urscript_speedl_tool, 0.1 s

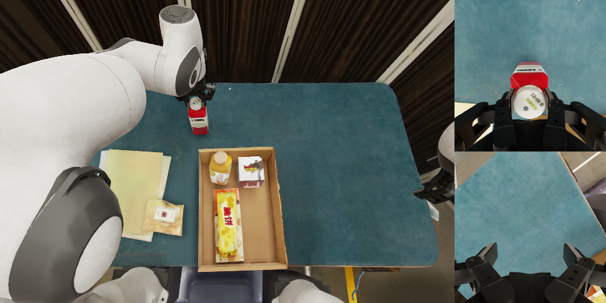R 463 549 145, 0 100 0, -59 0 -81, 85. L -98 690 434, 0 100 -1, 100 0 3, 37. Camera 870, 1 93 36, 100 -1 0

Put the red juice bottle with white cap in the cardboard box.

speedl(in_tool([0.000, 0.000, 0.000, 0.00, 0.00, 0.00]), a=5) # right
rq_move(0) # right
speedl(in_tool([-0.003, 0.000, -0.097, 0.00, 0.00, 0.00]), a=5) # left
rq_move(254) # left
